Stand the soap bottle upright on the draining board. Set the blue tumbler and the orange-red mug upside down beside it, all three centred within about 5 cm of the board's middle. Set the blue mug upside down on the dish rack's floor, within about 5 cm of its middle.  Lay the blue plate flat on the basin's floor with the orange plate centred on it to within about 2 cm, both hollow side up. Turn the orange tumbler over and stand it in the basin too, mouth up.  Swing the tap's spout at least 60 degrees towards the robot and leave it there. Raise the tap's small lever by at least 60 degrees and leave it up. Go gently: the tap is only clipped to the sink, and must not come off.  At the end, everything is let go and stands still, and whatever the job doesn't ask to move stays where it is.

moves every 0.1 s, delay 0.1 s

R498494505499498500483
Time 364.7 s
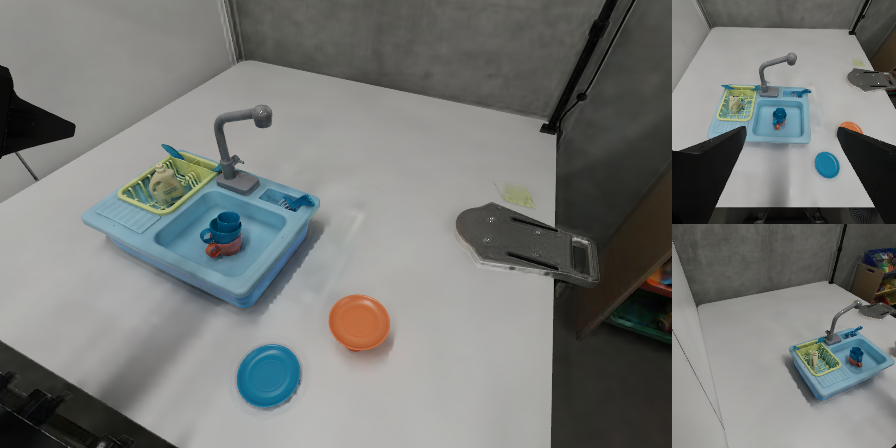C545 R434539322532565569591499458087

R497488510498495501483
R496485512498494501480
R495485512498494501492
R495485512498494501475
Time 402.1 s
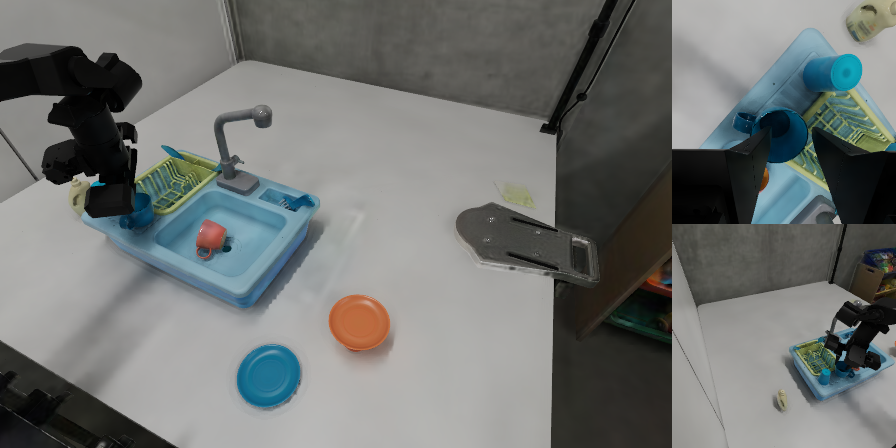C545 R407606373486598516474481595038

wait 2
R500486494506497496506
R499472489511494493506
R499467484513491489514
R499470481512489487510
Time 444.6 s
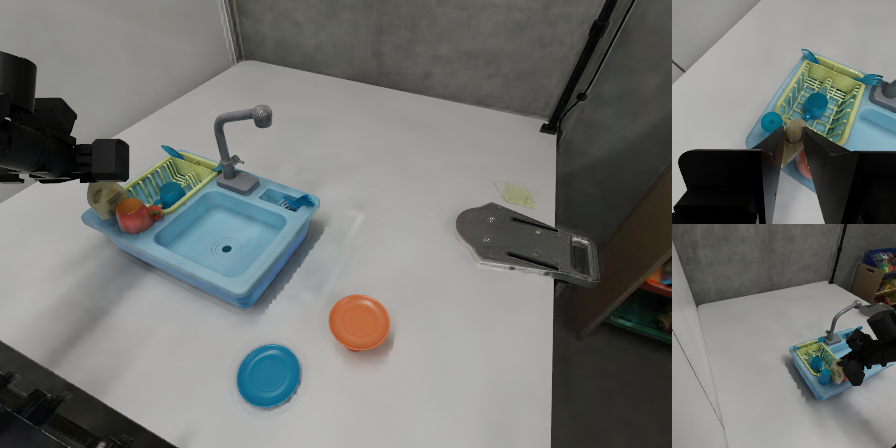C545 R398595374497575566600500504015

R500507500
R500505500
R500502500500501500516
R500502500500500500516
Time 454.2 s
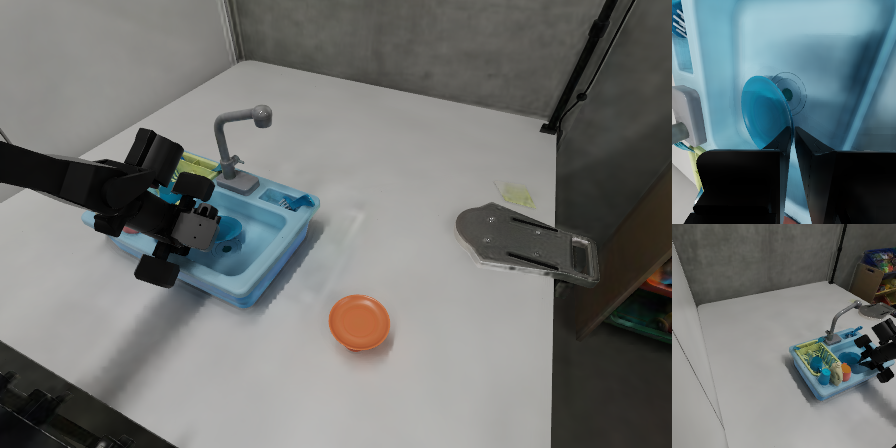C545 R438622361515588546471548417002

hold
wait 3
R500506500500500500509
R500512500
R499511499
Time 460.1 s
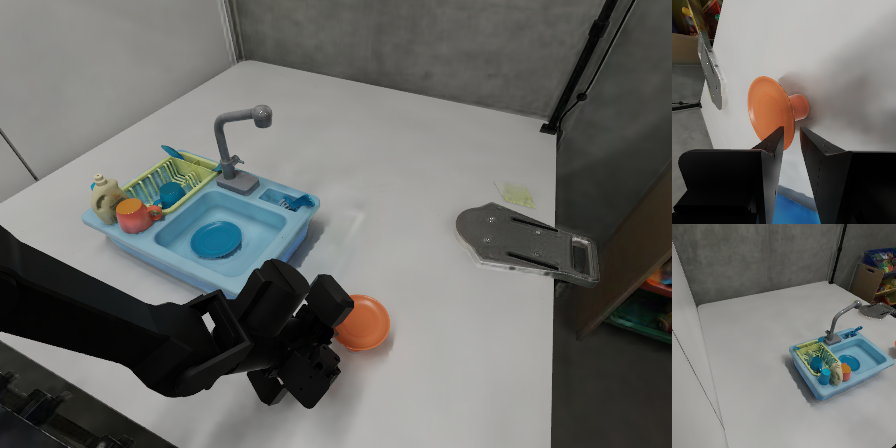C545 R500626316557570542443571459015

R507506506
R505503504501500500495
R502501502501500500495
R500500500500500500495
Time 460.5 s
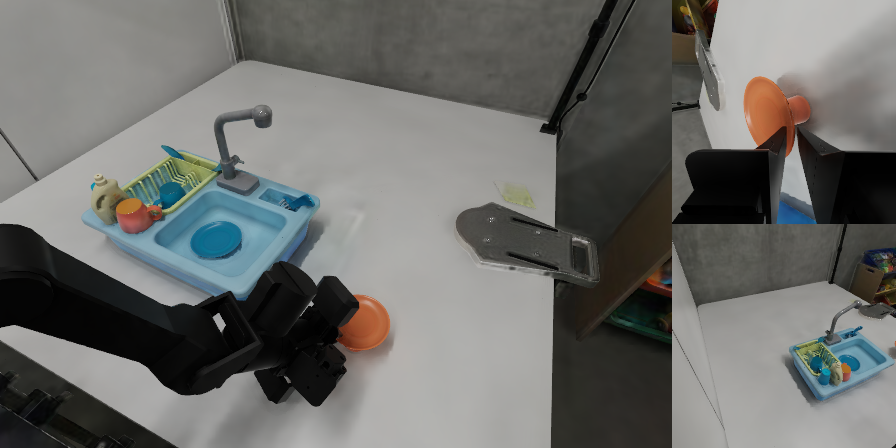C545 R501628317558570542443571459008

R500499501500499500495
hold
hold
hold
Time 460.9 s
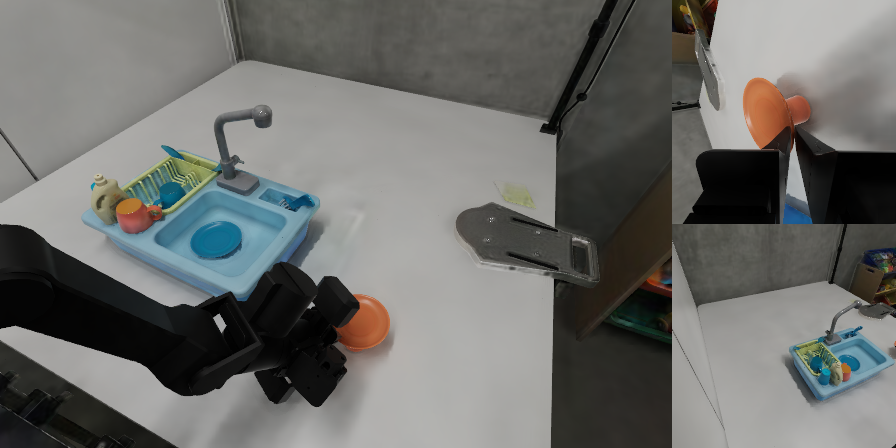C545 R501628317557570543443571459003

hold
R500483499500500500505
R499465500
R486456509499492501500
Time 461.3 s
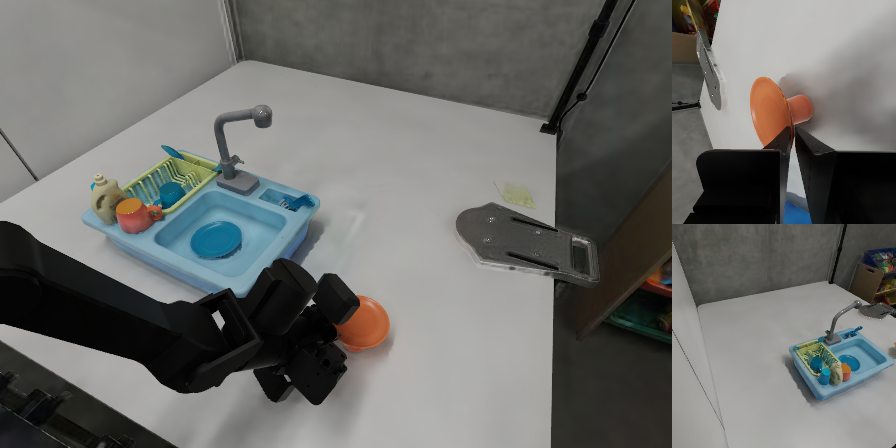C545 R501622317557570543443571459001

R473456519497484502505
R466457524496480502500
R467456523497480502500
R468455522497481502500
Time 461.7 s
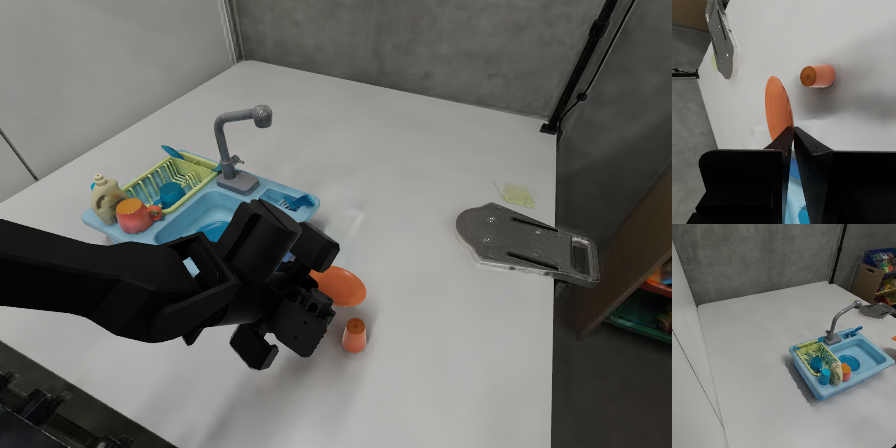C545 R490605326544573552453568444001

R467455523497481502500
R467455523497481502500
R467455523497480502500
R480473513498488501500
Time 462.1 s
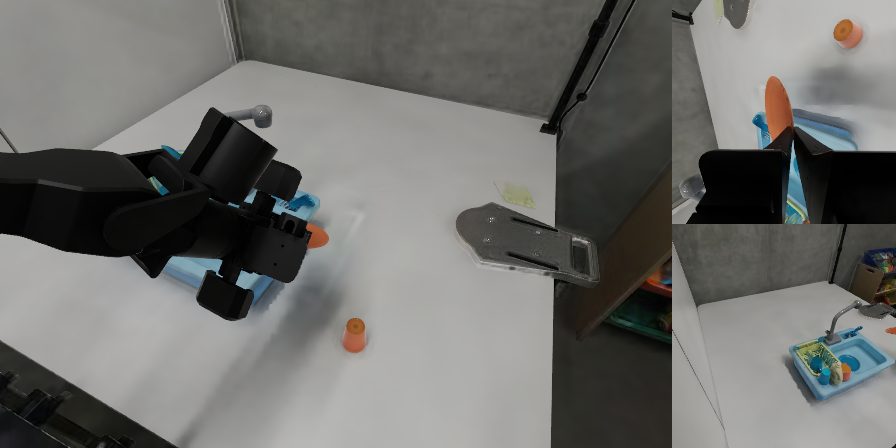C545 R479589334529577558465564432001

R493491505499496500500
hold
hold
hold
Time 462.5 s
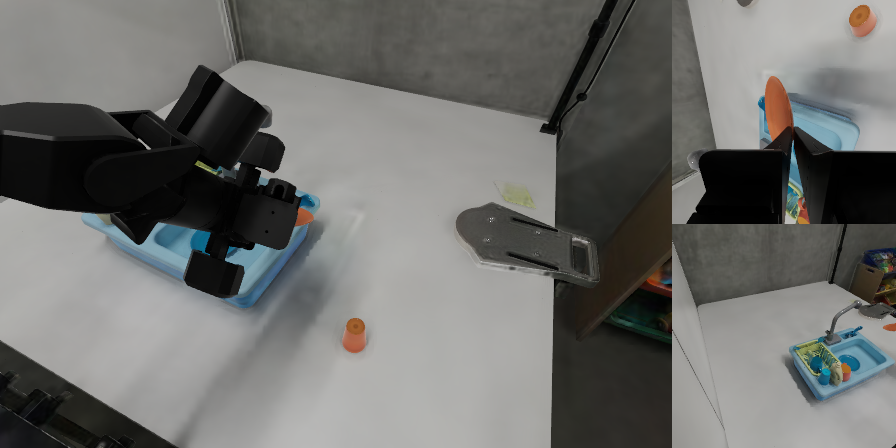C545 R476585336524578558471563428001

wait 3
R494506508
R477525529500498501500
R454549549499497502500
R433563559499497501500
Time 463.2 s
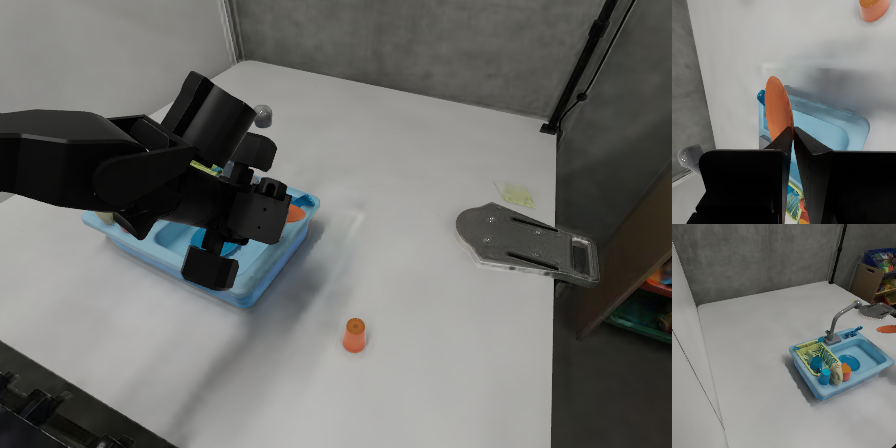C545 R467594347522578559472563428001

R422565553499497501500
R427556540
R451536522501499500500
R480516507
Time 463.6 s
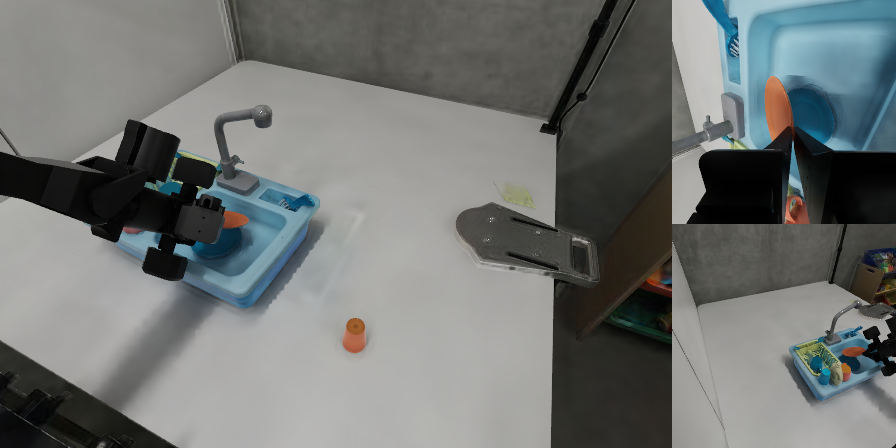C545 R441614362519579559474562426001

R498504500
R502501499
hold
hold
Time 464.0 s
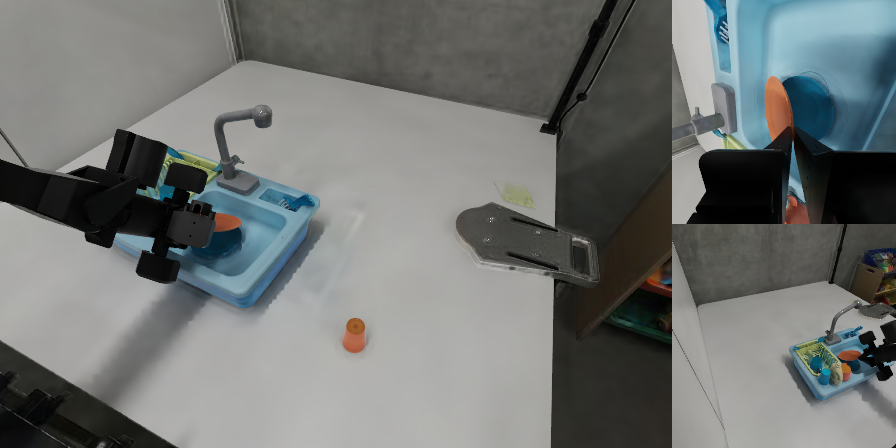C545 R439616363520578559474563427001

hold
R500506500500500500509
R500512500
R500512499
R499511498494500502500
R499511497488500504500
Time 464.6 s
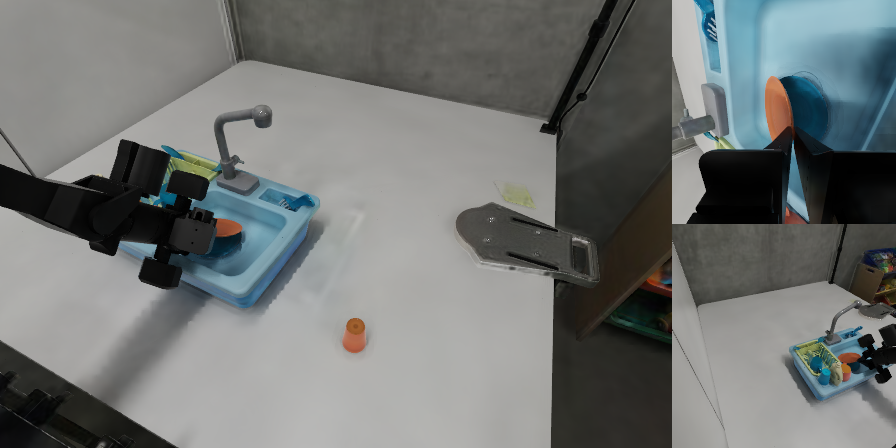C545 R439620363520578559474562426001

R499510497486500505500
R498513495485500505500
R499513496486500505500
R498513496486500505500
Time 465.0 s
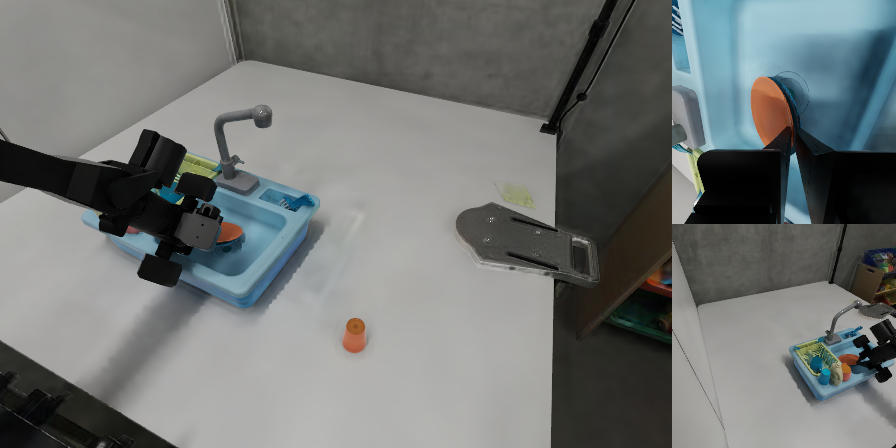C545 R438624362514590541470544415002

R498513495485500505509
R498512495485500505500
R499513494485500505500
R498514494485500505500
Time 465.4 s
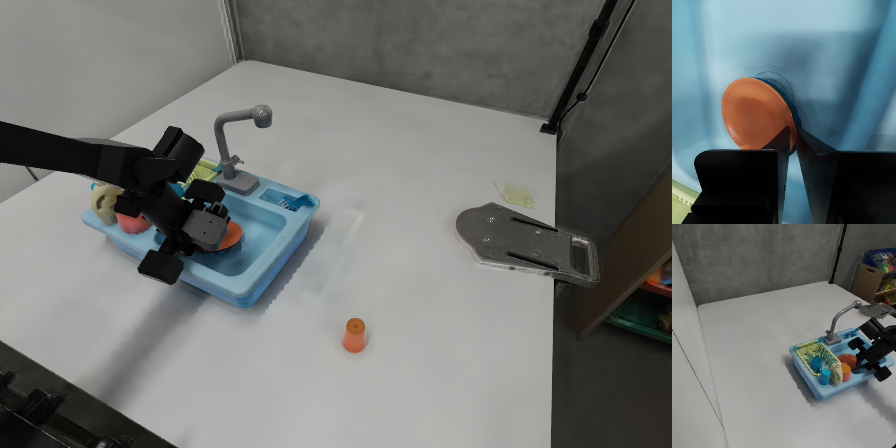C545 R438628360508597525468526409004

R499508497491500503514
R500504498497500501510
R499503499500500500506
R500500500500500500495
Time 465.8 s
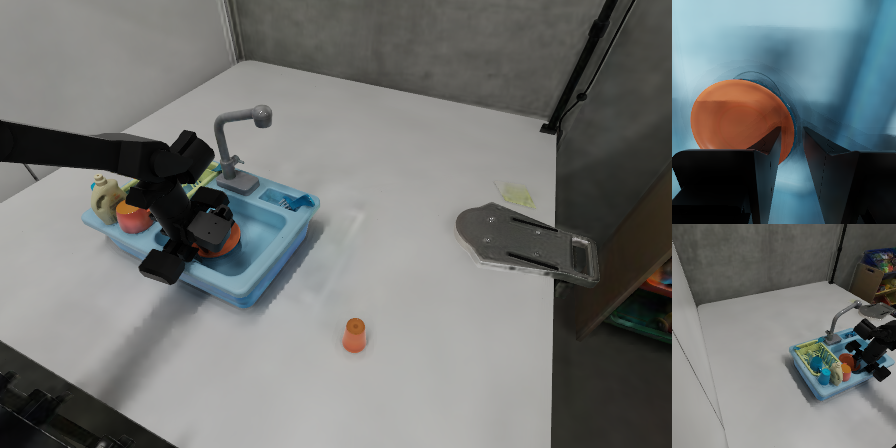C545 R437631359505599515467516407010

hold
hold
hold
hold
